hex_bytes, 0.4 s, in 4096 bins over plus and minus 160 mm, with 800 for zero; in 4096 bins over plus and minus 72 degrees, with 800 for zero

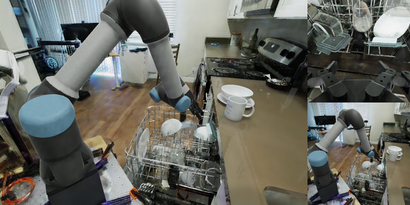R 269 470 698, 63 72 -29, 29 13 95, 85. Camera 435, 0 49 87, 100 -1 0

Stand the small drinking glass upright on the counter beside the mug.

AF58E0AA282598A7C9000
